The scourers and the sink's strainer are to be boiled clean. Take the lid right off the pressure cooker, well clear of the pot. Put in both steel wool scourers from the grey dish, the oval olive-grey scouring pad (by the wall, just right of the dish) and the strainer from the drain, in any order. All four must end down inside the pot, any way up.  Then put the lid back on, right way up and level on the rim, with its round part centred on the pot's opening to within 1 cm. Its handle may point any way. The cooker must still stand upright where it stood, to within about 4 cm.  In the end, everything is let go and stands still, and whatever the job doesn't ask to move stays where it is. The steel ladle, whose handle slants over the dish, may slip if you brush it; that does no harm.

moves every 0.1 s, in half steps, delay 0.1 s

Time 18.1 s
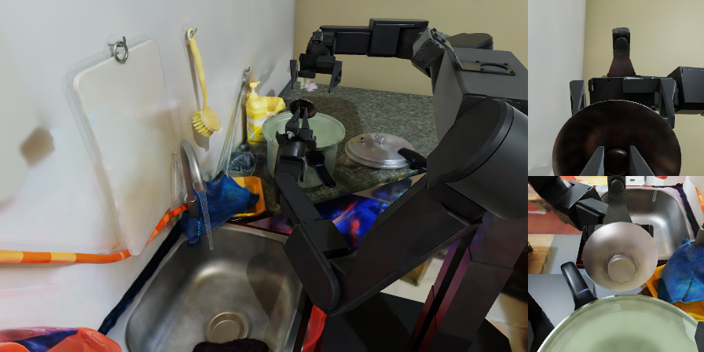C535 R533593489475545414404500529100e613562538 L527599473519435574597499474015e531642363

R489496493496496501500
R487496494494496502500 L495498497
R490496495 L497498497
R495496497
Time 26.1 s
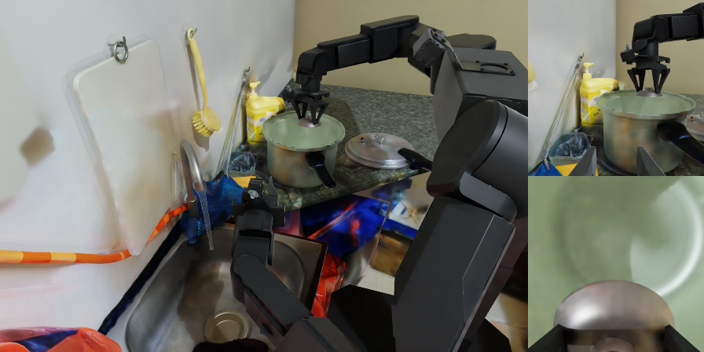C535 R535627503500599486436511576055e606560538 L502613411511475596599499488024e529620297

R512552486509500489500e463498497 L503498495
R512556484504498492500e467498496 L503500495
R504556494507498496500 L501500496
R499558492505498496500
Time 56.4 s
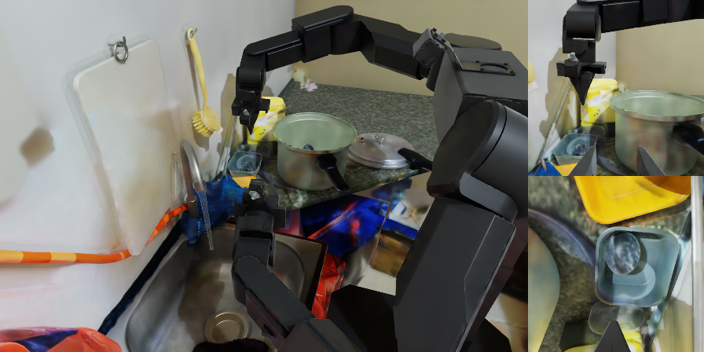C535 R492627490497600507401496515000e553552518 L502613410511475596599499488024e530620296

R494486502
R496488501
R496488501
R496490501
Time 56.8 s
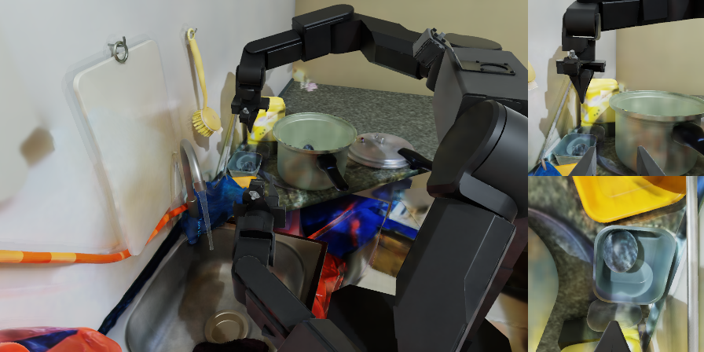C535 R491626490497600507401496514000e553551518 L502613410511475596599499488024e530620296

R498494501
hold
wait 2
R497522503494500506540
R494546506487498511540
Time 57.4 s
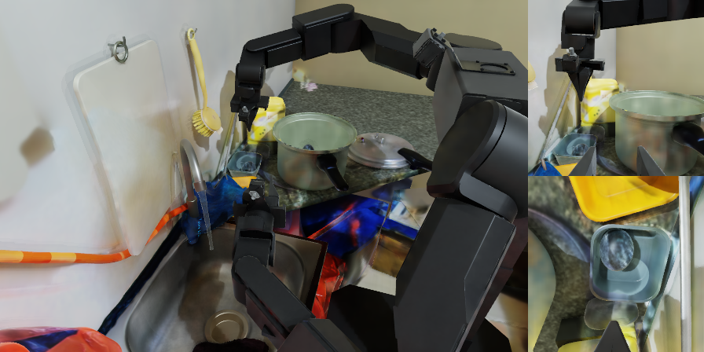C535 R490625490494600507401493514005e554552519 L502613410511475596599499488024e530620296

R502574512478500509540
R511600520475502506523
R510570518484506501511
R505560522486506502500
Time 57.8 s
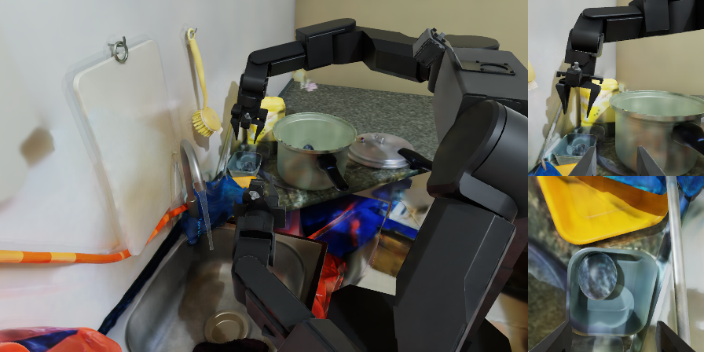C535 R488637491485599494402485512054e557562522 L502613410511475596599499488024e530620296

R495566518483502507500
R502576520484506503500
R515584520492508494500
R509564516497508497500
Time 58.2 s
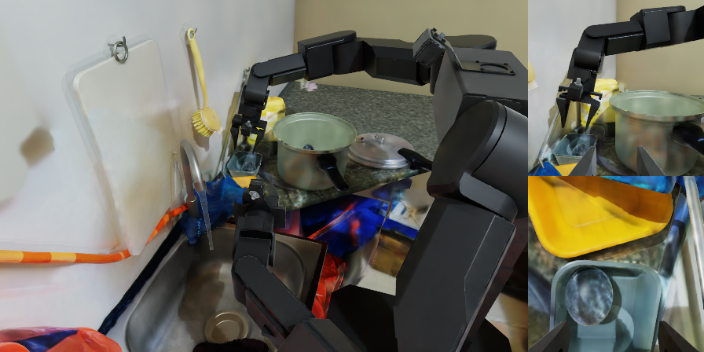C535 R486645491479597485403481512054e559569523 L502613410511475596599499488024e530620296

R502550512498508501500
R506546506496508501500
R511548507496510499500
R509540510497512503500
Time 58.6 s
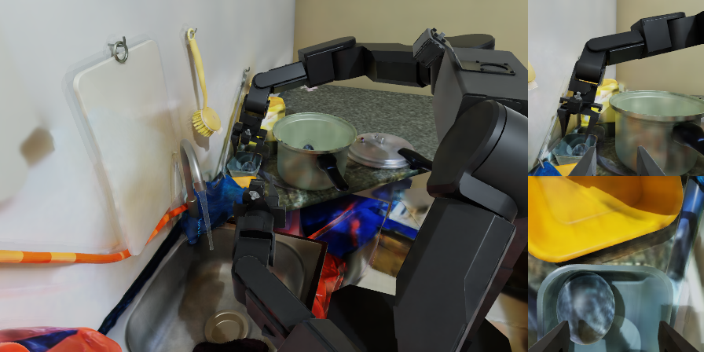C535 R485652493476596484404478516054e559573523 L502613410511475596599499488024e530620296

R505534515497512505500
R508530518497512503500
R507530515496510501500
R510534511498510492500
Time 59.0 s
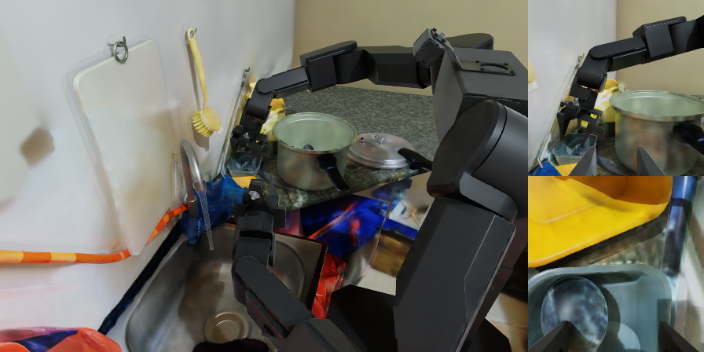C535 R483655494469594484407473524054e561576524 L502613410511475596599499488024e530620296

R513540513499510484500
R512538511499510484500
R506536500501506483500
R510540499501504479500
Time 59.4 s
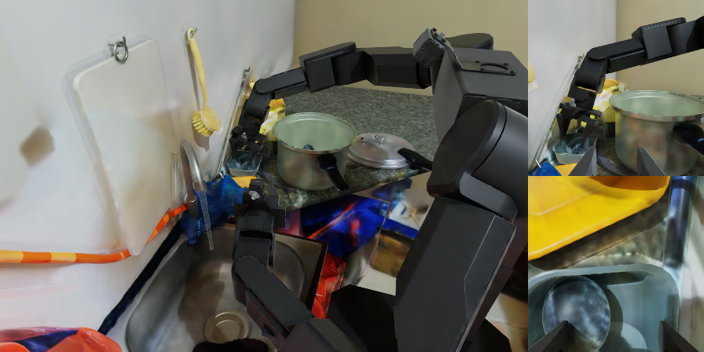C535 R483656496474595485406479528054e559577522 L502613410511475596599499488024e530620296

R510544497503502476500
R512542498503502482500
R513546496501502485500
R519550494502500480500
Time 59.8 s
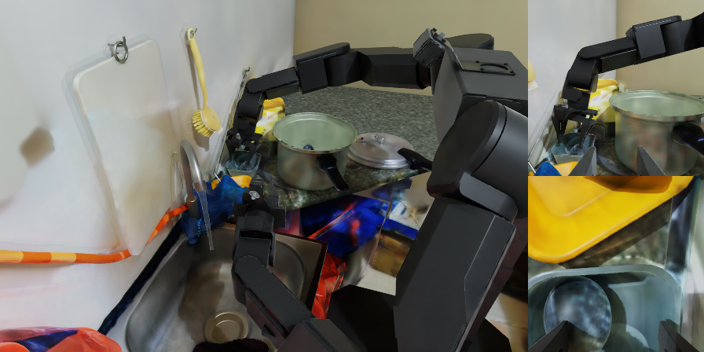C535 R482657496480597485405485528054e554576519 L502613410511475596599499488024e530620296

R520550496503500482491
R519548494502500487491
R524548496501502489482
R525546498501502489482
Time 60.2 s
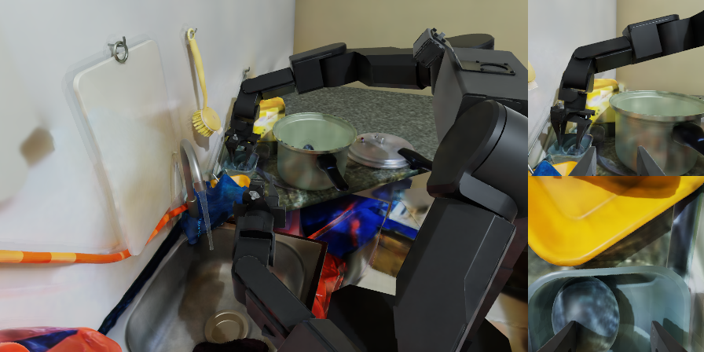C535 R481657495484598485404489527042e552576517 L502613410511475596599499488024e530620296

R525546498501502489482
R523546499501502491482
R523544499501502491485
R523544499501502491489
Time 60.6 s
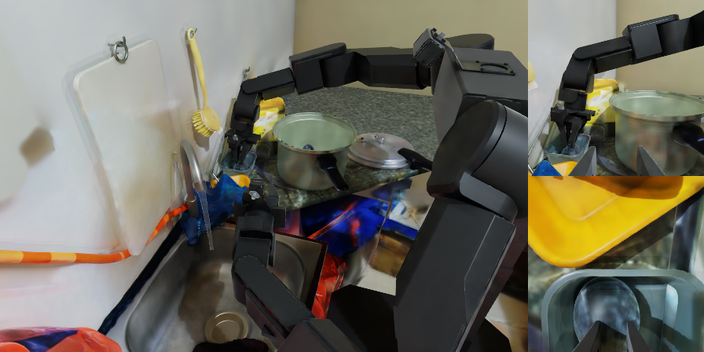C535 R481658495485598485404489527012e552576517 L502613410511475596599499488024e530620296

R523544499501502491493
R522544497501502489500
R525544498501502489500
R525544498501502491500
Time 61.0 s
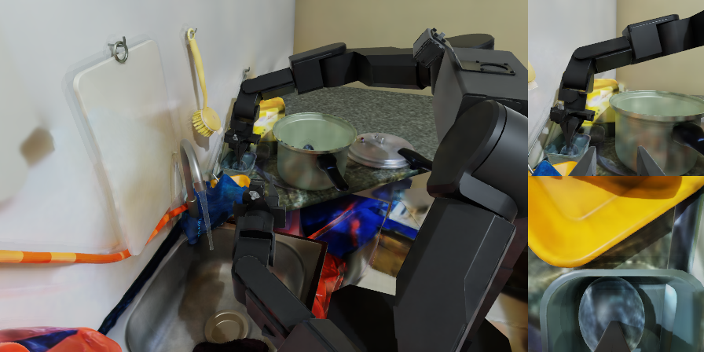C535 R481658495484598485404489527000e552576517 L502613410511475596599499488024e530620296

R525544498501502491500
R525544498501502489500
R525544498501502489500
R525544500501502491500
R525544500501502491500
R525544498501502491500
R525544498501502491500
R525544498501502489500
R525544498501502489500
R525544500501502491500
R525544500501502491500
R515524500501500496500
R502502499500500500500
R506492498
R506484498
R511474494501500497540
R515464501506500494540
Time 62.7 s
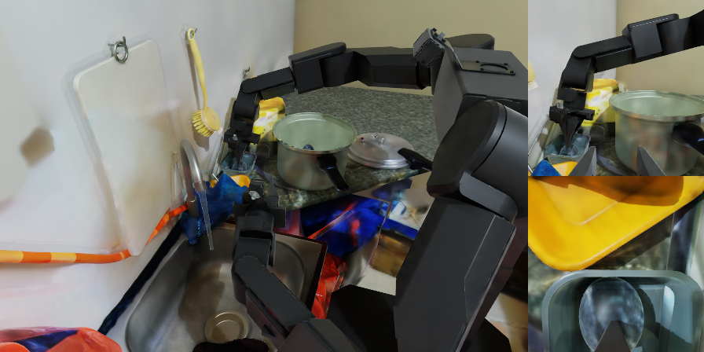C535 R481655494485598486404489527008e551574517 L502613410511475596599499488024e530620296

R516458503510498491540
R515458501513498489537
R512470498511498490524
R511480494508496491511
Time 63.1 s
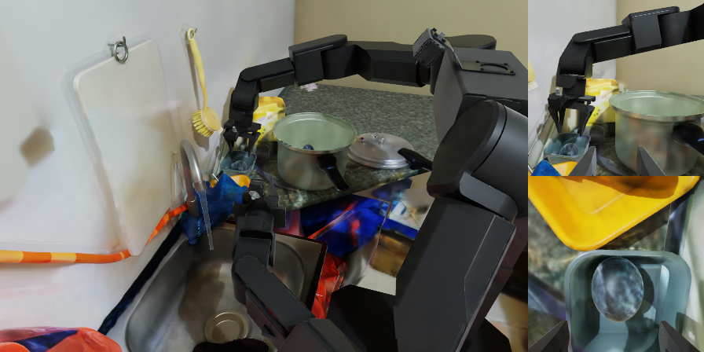C535 R483647494490599493404492526060e552570518 L502613410511475596599499488024e530620296

R507492496503498495500
R503498497
R504506494
R507508496
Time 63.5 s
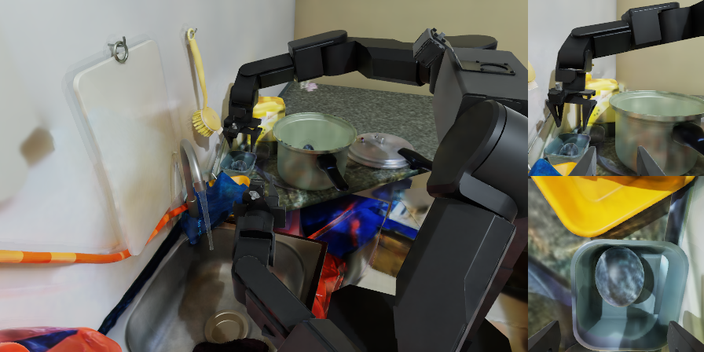C535 R483645495492600495404493525066e551567518 L502613410511475596599499488024e530620296

R507508496
R507508496
R505508496
R503506497
R503504497
R501502497
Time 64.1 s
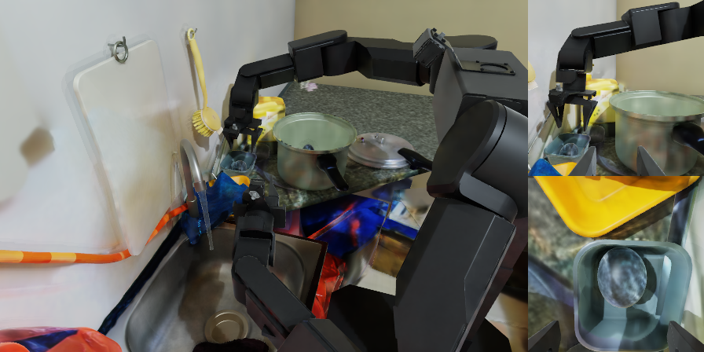C535 R484645495492600495403494525066e551567518 L502613410511475596599499488024e530620296

hold
hold
R496514499501502504495
R492528501501504508495
R492542501501504510500
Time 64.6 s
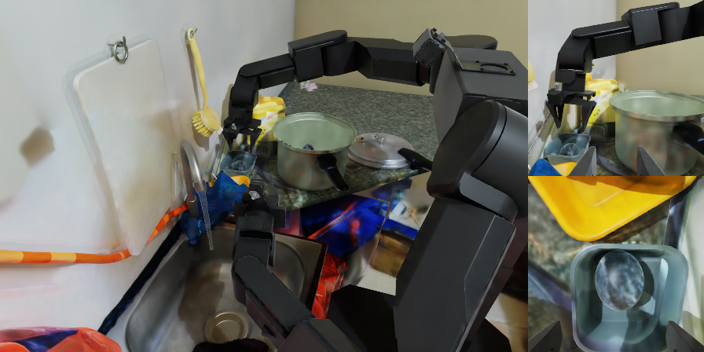C535 R483645495490599495404492526062e551568518 L502613410511475596599499488024e530620296

R497554499500504506500
R499550498
R496542499
R491524499
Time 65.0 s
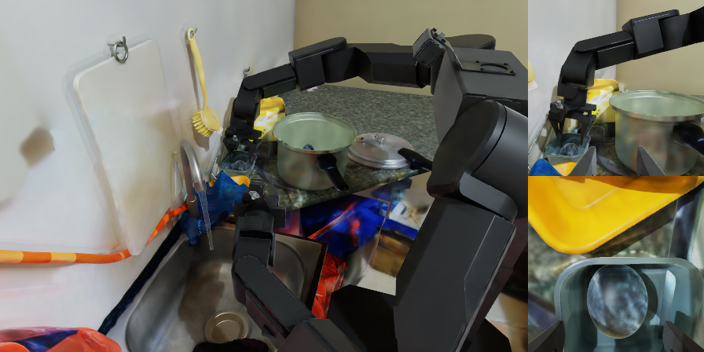C535 R482654494487599496405488527060e551573517 L502613410511475596599499488024e530620296

R492524501
R493524504
R496528506
R495526504
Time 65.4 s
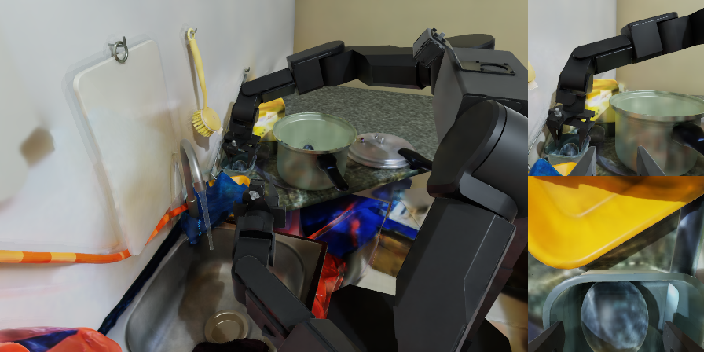C535 R481658494486599495405488527060e550575516 L502613410511475596599499488024e530620296

R495522504
R496522506
R497522505
R497522505
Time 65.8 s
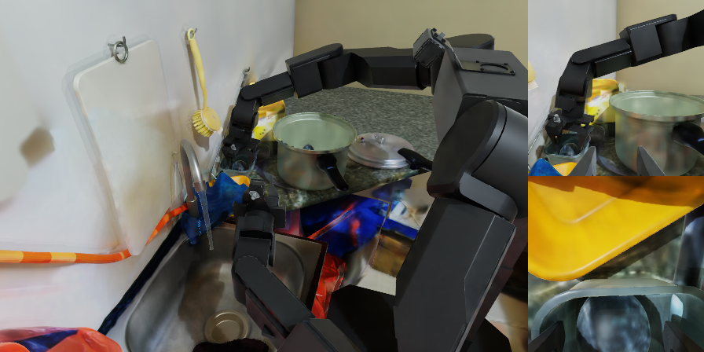C535 R481661493486599495405488527060e549576515 L502613410511475596599499488024e530620296

R497520505
R497516505500502500491
R499512504502502499491
R500508506502502499482
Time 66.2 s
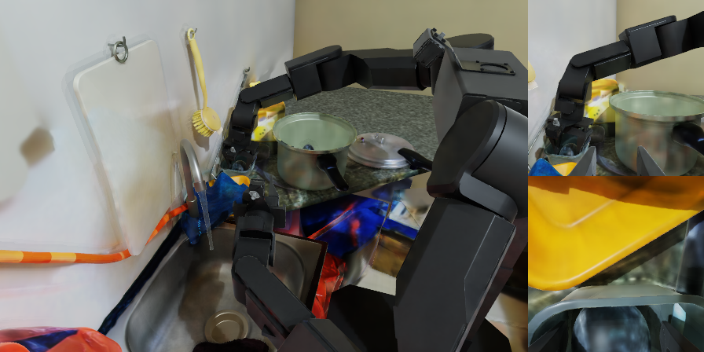C535 R480663493486599495405488528054e548577514 L502613410511475596599499488024e530620296

R499508504502502499482
R499508504502502499482
R499508503500502500482
R501508504500502500491
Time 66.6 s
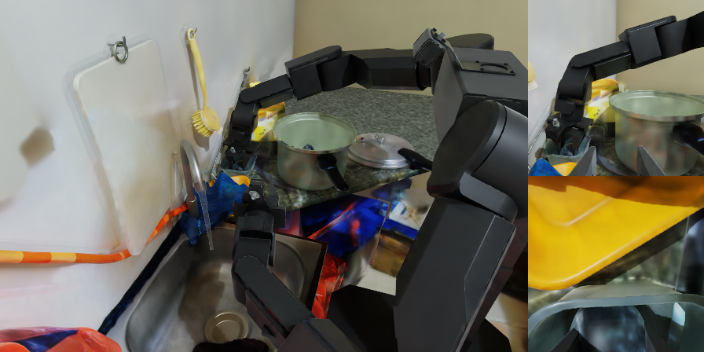C535 R480663494486599495405488528034e548578514 L502613410511475596599499488024e530620296

R501506504502500499491
R501504504502500499491
R501504502
hold
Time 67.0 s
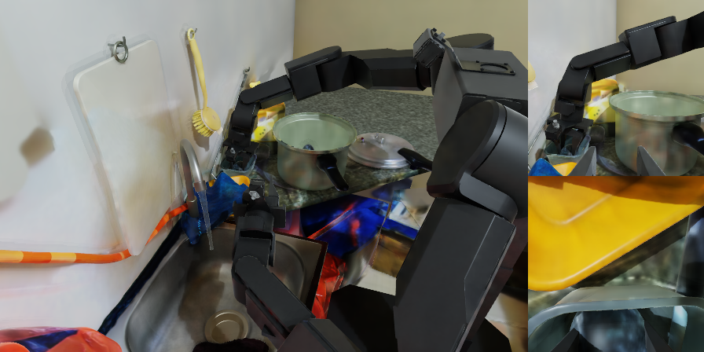C535 R480664494486599496405487528034e548578514 L502613410511475596599499488024e530620296

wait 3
R503494501
R504484501
R506472500
R504460499
R504446499495500504490
R502438508497502505490
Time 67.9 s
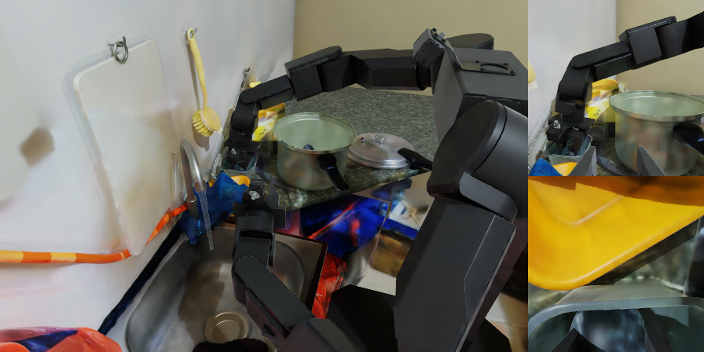C535 R482663493488599497405490528034e549577515 L502613410511475596599499488024e530620296

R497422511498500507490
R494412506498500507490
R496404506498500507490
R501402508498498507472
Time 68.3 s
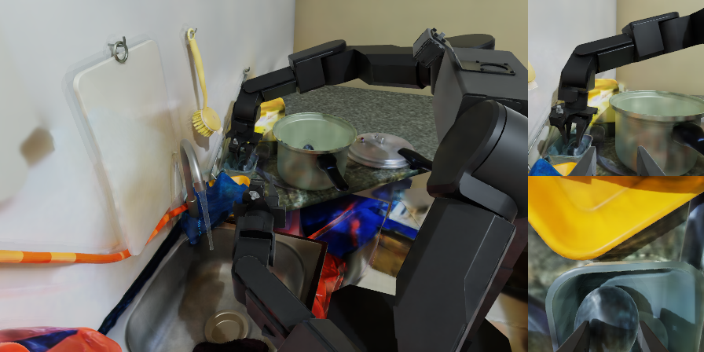C535 R484653494489599496405490529020e552572518 L502613410511475596599499488024e530620296

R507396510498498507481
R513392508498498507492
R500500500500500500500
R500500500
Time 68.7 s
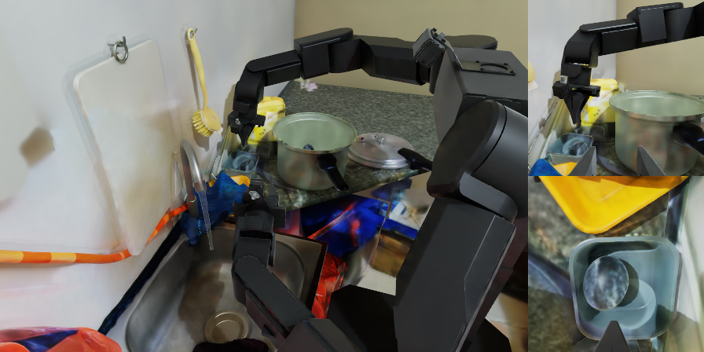C535 R485640495487599495405489529000e556567521 L502613410511475596599499488024e530620296

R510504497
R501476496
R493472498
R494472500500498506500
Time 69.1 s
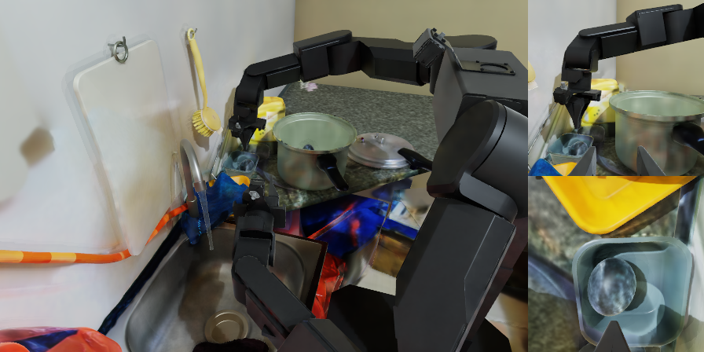C535 R487644495491599495405492530000e555568521 L502613410511475596599499488024e530620296

R492480502499498504540
R492488501499498503540
R492502507500502500540
R492512515501504497521
R491520511501502496508
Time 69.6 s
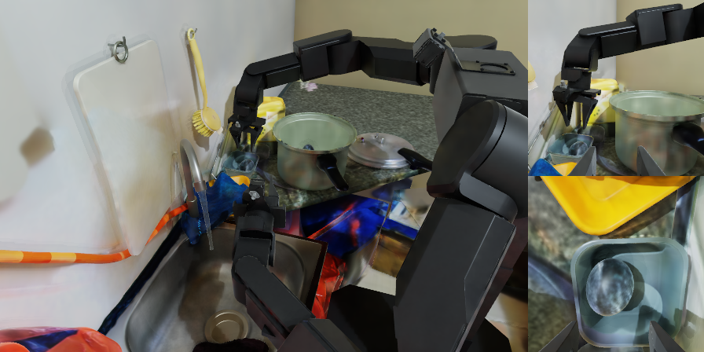C535 R486644495490599495405492530046e555568520 L502613410511475596599499488024e530620296

R492522507501502496500
R497522505
R500522506501502496500
R499520504
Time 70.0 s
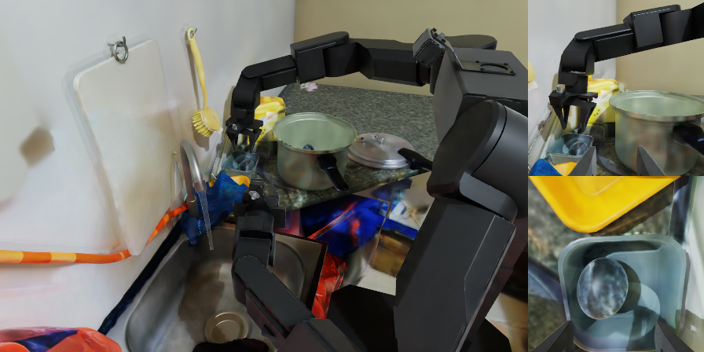C535 R485647497492600495405495531050e552569519 L502613410511475596599499488024e530620296

R497520503501502496500
R501514502
R499512503
R500510500
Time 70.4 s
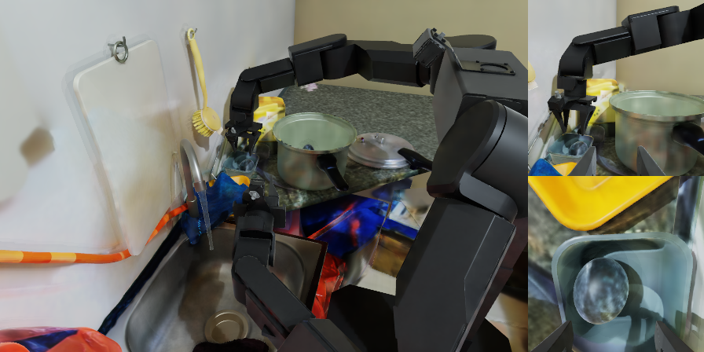C535 R484649497494600495405496532050e551570517 L502613410511475596599499488024e530620296

R500510500
R501508497
R500504500
hold
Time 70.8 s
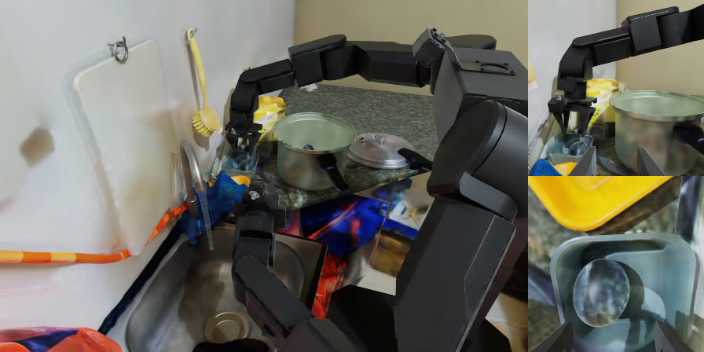C535 R484650498494600495405496532050e551570517 L502613410511475596599499488024e530620296

hold
R502510499501500496500
R504518499502500493500
R505526496500502494500
R507526496
R506518500
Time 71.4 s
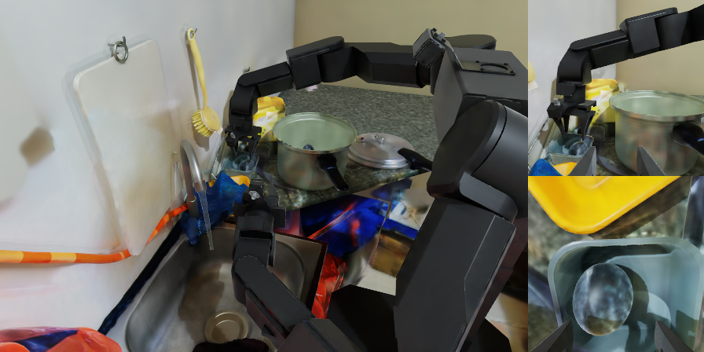C535 R485654497498600495405499532050e549572516 L502613410511475596599499488024e530620296

R504514499
R501512502
R502512499501500497500
R504514499
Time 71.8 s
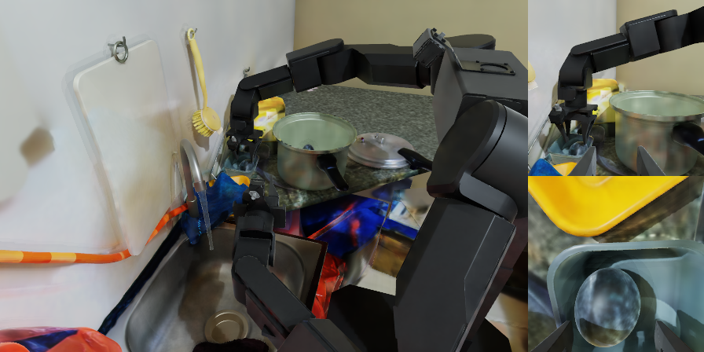C535 R486656497498600495405500533050e549573516 L502613410511475596599499488024e530620296

R501514497
R504514499
R502512499
R499506498
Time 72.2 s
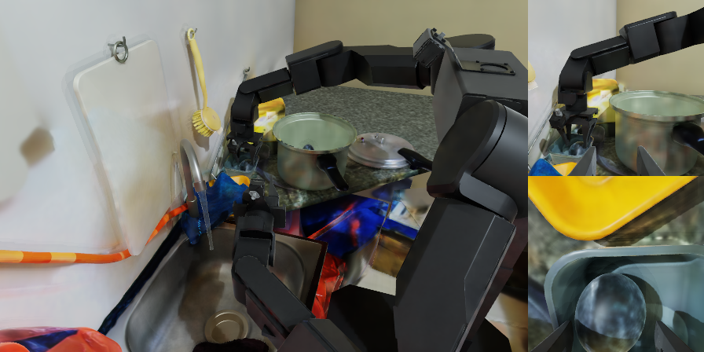C535 R486659497499600496405500533050e549574515 L502613410511475596599499488024e530620296

hold
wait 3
R500504500
R502508499
R503508501
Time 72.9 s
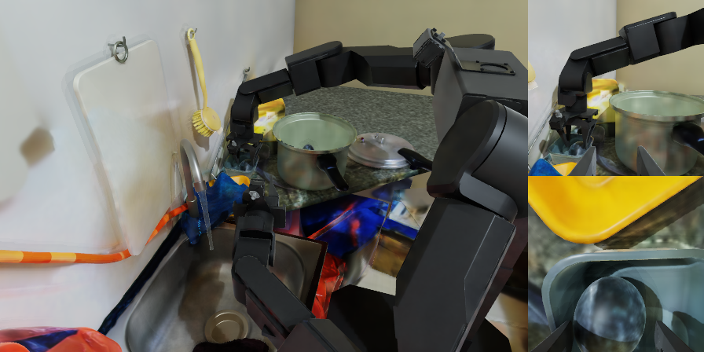C535 R486659497499600496405500533050e549575515 L502613410511475596599499488024e530620296

R503504501
R500500500500500500495
R498498501500500500495
R500498500500500500492
